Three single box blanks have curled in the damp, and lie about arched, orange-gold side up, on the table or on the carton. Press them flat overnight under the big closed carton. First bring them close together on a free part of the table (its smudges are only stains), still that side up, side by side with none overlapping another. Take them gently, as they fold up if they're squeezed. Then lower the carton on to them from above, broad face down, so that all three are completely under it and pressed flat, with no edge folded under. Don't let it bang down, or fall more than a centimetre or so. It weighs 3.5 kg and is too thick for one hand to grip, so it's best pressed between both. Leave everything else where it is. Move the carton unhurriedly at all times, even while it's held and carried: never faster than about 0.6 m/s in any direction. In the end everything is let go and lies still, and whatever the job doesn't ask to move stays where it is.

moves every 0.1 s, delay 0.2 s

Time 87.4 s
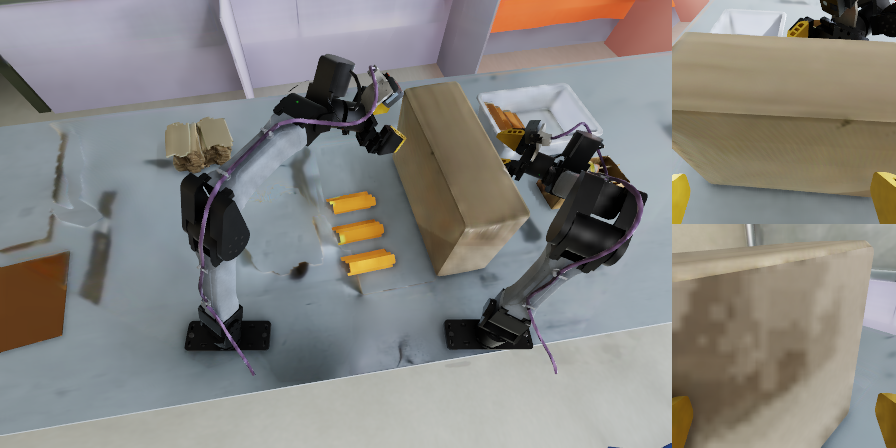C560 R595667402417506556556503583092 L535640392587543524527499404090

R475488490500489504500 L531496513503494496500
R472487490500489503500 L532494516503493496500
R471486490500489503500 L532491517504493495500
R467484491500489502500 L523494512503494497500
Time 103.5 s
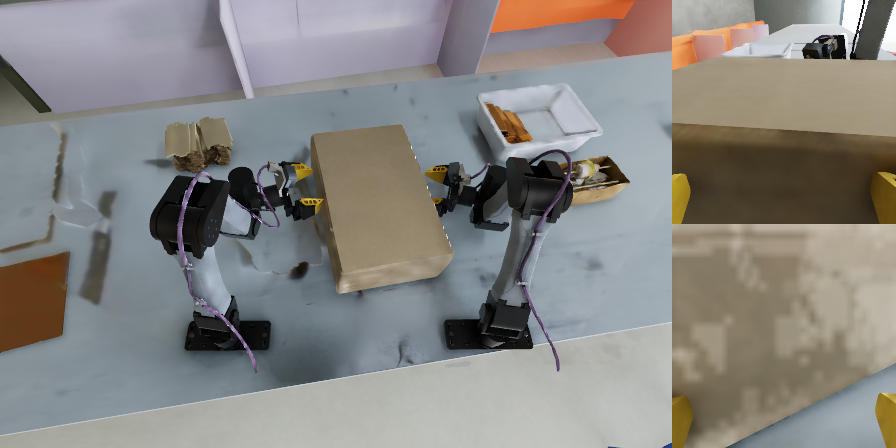C560 R559704397405503530530502595093 L487683383595503531530502405090

R462515479494487501500 L516494503504500497500
R464515480494487501500 L517494503503500497500
R465514480495488501500 L516496503502500498500
R465514480494488501500 L516496503502500498500
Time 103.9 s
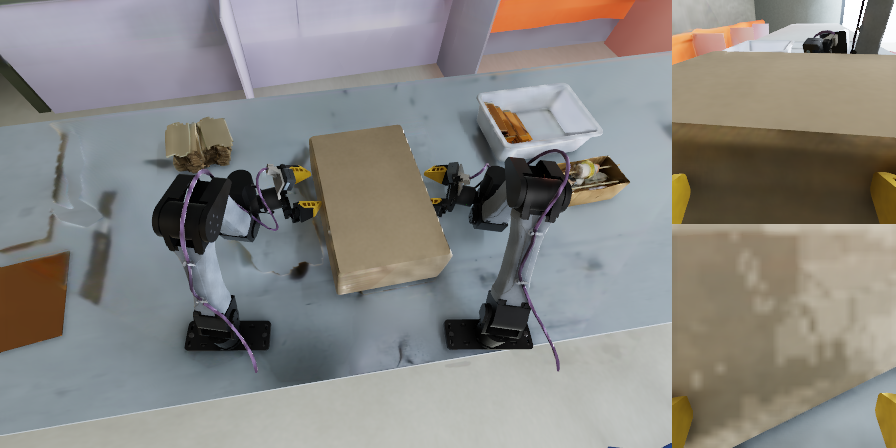C560 R559704397404503530530502596093 L486685383595503531531502405090

R466514481494488501500 L515499503
R467514482495488501500 L514501502500500499500
R468513482495489501500 L513503502
R468513482495489501500 L514501502
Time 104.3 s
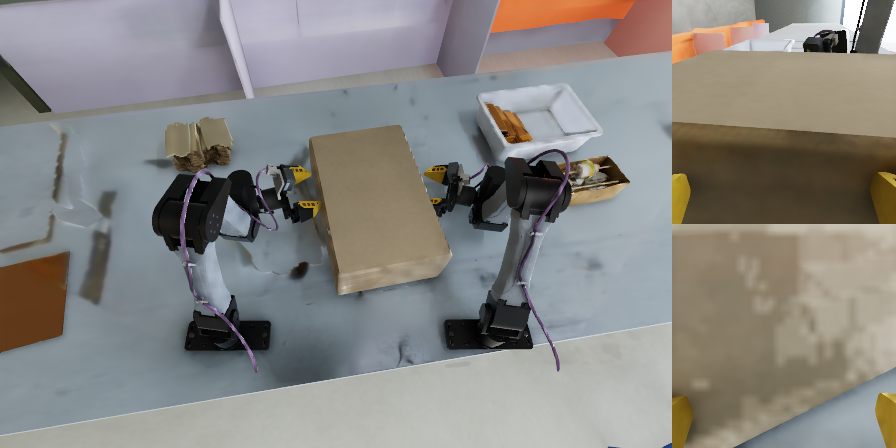C560 R559704397404503529529502596093 L486686383595503531531501405090

R468513482495489501500 L514501502
R468513482495489501500 L514501502
R468514482495489501500 L514501502
R468513483495489501500 L514501502
R468513482495489501500 L514501502
R468513482495489501500 L514501502
R468514482495489501500 L514501502
R474511486496491501500 L511501503
R481509490496493501500 L509500503
R487507493497495501500 L504502502500500499500
R493505497498497501500 L500503502
R499504500499499501500 L496504502499500499500
R505502502500501501500 L491505501
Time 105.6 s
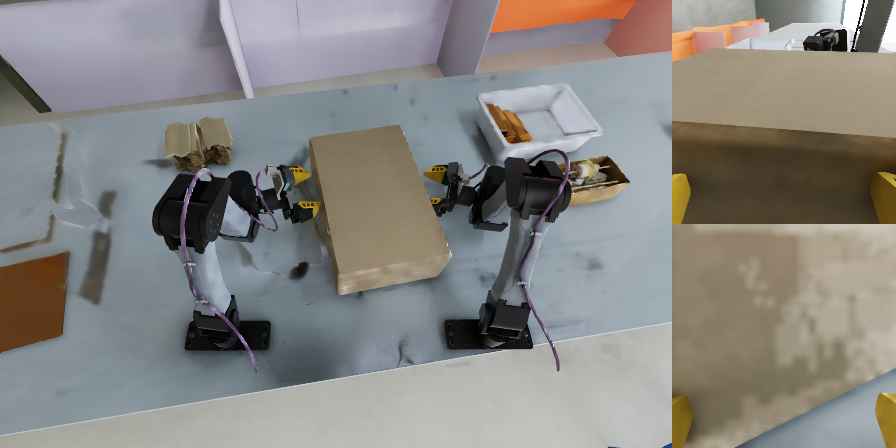C560 R559704397404503529529502596093 L486686383595504531531501405090

R519502504500504500500 L479506499
R532503505500508500500 L470506496
R529504503499507500500 L475508494496501499500
R529496503499504501500 L474500490496502499500
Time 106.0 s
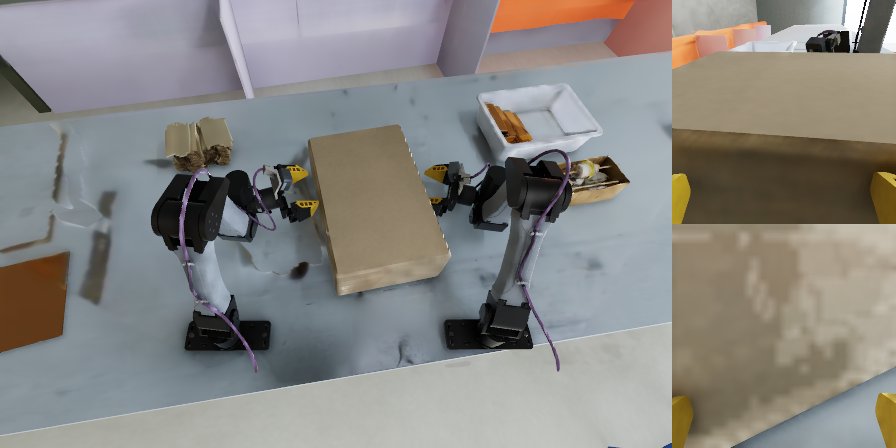C560 R561703398405503531531501595093 L483685383595502532532503405090

R526488502 L473490488497503499500
R524477501 L473480488497503500500
R523468503 L476476490495503500500
R513477501 L488490490493504500500
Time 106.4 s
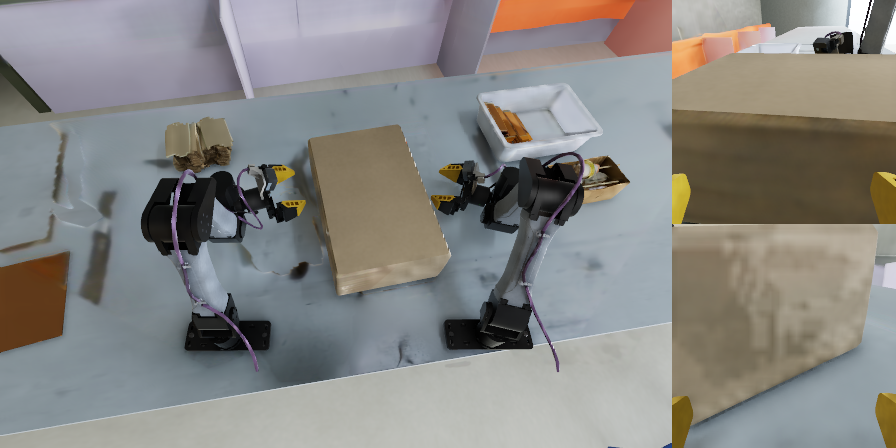C560 R570702400407502538538502593093 L474682382594501534534504406090

R504491499498497501500 L495503493491504499500
R500503497496497501500 L497512497491503499500
R500506497496498501500 L497512499492502499500
R500503498498498501500 L496512500493502500500
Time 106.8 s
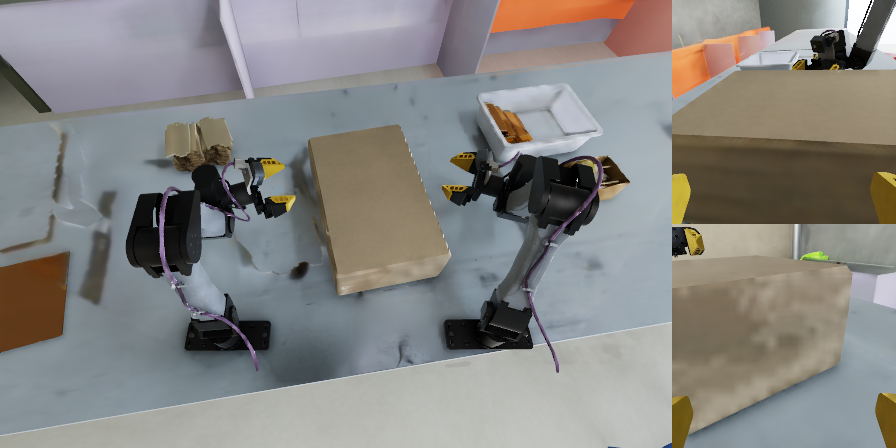C560 R575694401407502538538500593093 L470674380595501533532506406090

L496512500493501500500
L497510501494501500500
L498507502497501500500
L499505502
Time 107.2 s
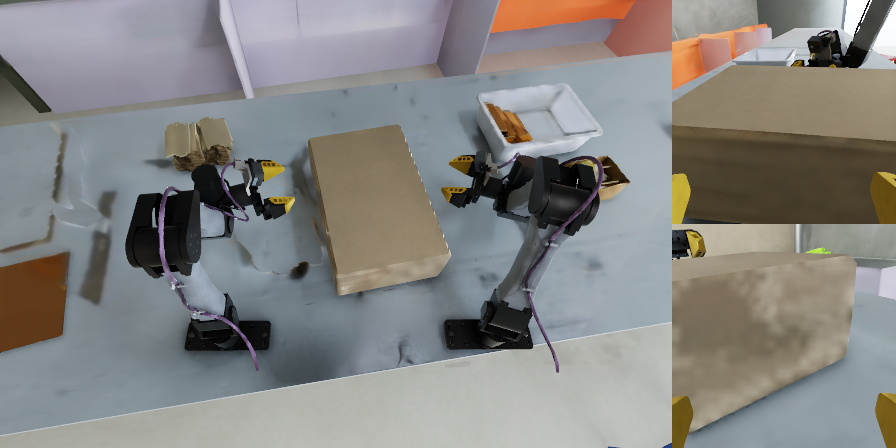C560 R575695400407503537537503593093 L470676379595502532531501405090

L500502502
hold
hold
hold
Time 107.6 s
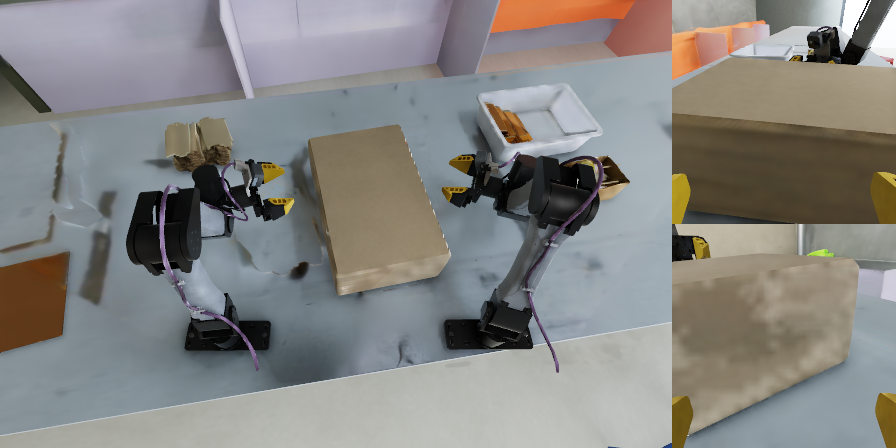C560 R574694400407502536536502593093 L469678380595503531531498405090

hold
hold
hold
hold
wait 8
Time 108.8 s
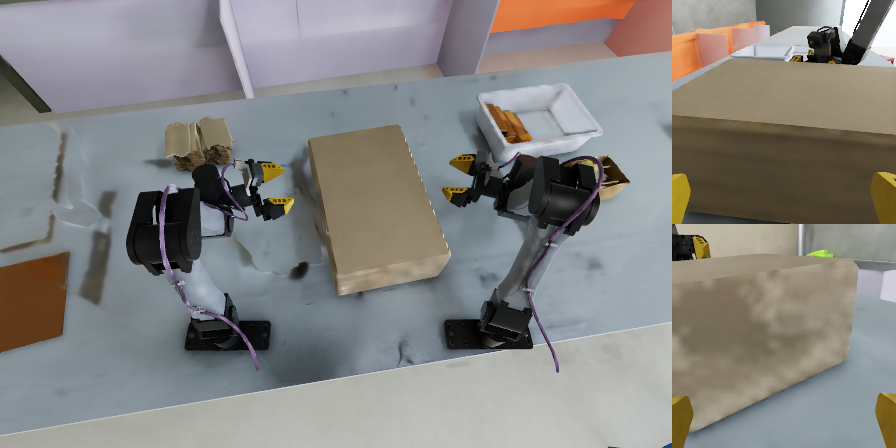C560 R575694400407502536536501593093 L469678380595503531531499405090

hold
hold
hold
hold
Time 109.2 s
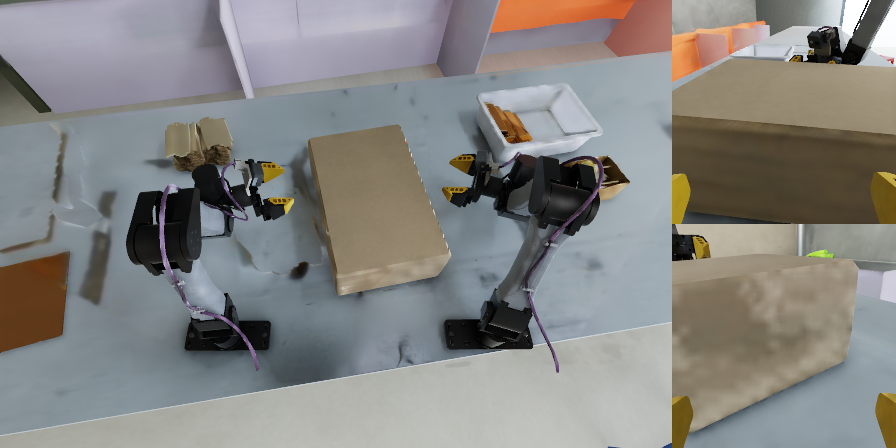C560 R575694400407502536536501593093 L469678380595503531531499405090

done
